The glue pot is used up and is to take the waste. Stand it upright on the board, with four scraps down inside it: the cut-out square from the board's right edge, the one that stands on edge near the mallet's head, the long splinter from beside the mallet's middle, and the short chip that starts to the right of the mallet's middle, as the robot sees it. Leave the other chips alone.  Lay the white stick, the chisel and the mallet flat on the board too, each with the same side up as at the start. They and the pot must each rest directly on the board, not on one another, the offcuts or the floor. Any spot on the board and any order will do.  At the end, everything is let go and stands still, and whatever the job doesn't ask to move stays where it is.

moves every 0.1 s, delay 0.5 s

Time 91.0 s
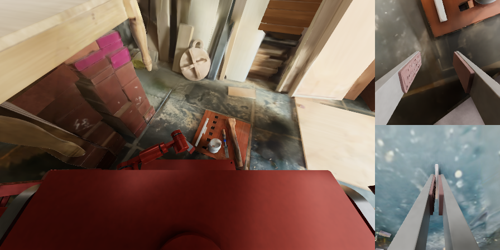C558 R687729248500600500432500427004e652607213 L498689320515598516572500431045e432621270 E500558

R501498500
hold
hold
hold
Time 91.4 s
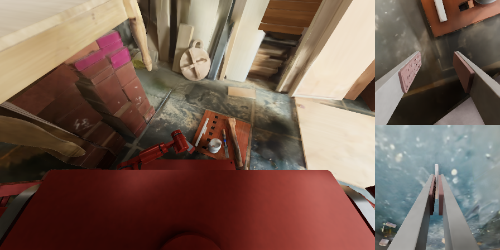C558 R687723248500600499432500427004e654603209 L498689320515598516572500431045e432621270 E500558

R493500505500499501497e499502502
R475501519500496504497e497507507
R452501536500491508497e494513514
R434498550500486511497e490518521
R423491558500482511497e487521527
R419481563501479509497e485522532
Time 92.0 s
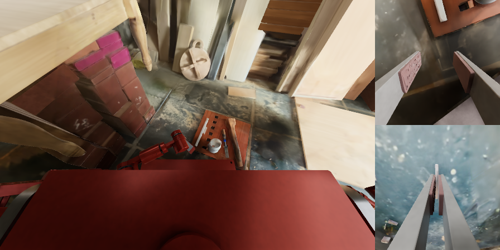C558 R687722248500600499432499426004e654602209 L498689320515598516572500431045e432621270 E500558

R422472563501478506497e484521537
R430463562501477502497e482519543
R440455561502478499497e481516546
R453451557504481495497e482511546
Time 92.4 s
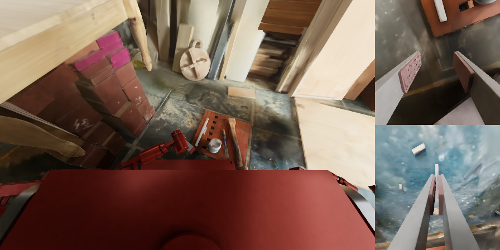C558 R664721265487599498446491416004e651608215 L498689320515598516572500431045e432621270 E500558

R464450551505484492497e483507544
R473451544505487491497e484503540
R482457534505491491497e487501533
R488466526505494493497e490499524
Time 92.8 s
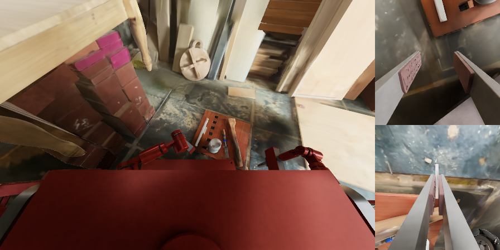C558 R632708292482598493477489403004e644616231 L498689320515598516573500431045e432621270 E500558

R494480515503497496497e494499514
R498493506e498499505
hold
hold
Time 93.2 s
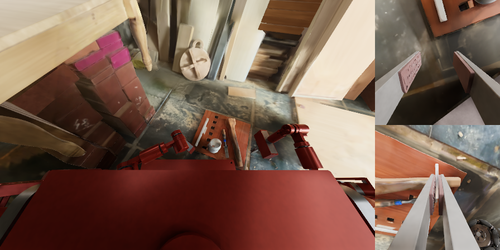C558 R618688312495600496498496400004e638619249 L498689320515598516573500431045e432621270 E500558

hold
hold
R492503502500498500497e495502503
R471511510500495501497e481506512
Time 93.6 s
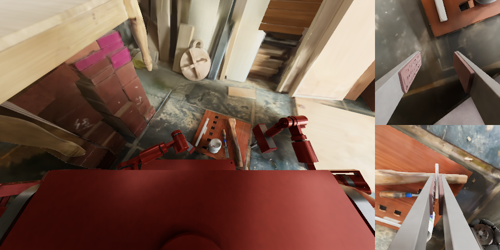C558 R616681317501600500502500400004e635619255 L498689320515598516572500431045e432621270 E500558

R445518519499490503497e462510523
R424520523499485503497e447510531
R412517524499483502497e439505533
R409511521500481500497e435500532
R417504517502480498497e440495526
R433500512503483498497e452493518
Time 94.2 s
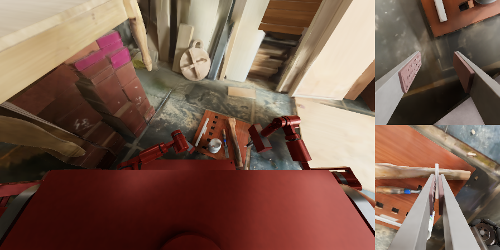C558 R607684319500600499507499400004e629621259 L498689320515598516572500431045e432621270 E500558

R459498507502490499497e471495510
R484498502501496500497e489498504
R497499500
hold
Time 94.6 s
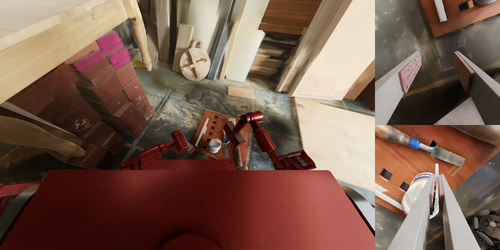C558 R571691329499600497533498406004e605623272 L498689320515598516573500431045e432621270 E500558

hold
hold
R499508501e498500500
R498527503e495500499
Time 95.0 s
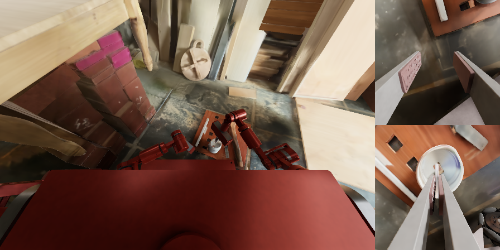C558 R557691332500600500545500411004e593621276 L498689320515598516573500431045e432621270 E500558

R499546502e492501498
R500554499e491501497
R503550496e491501497
R503532495e494501498
R501512498e497500500
hold
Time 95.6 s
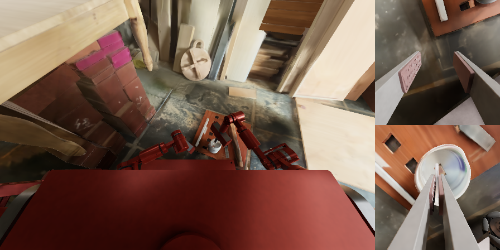C558 R557699333500600500545500411004e592621276 L498689320515598516572500431045e432621270 E500558

hold
hold
hold
R500496500500500500523
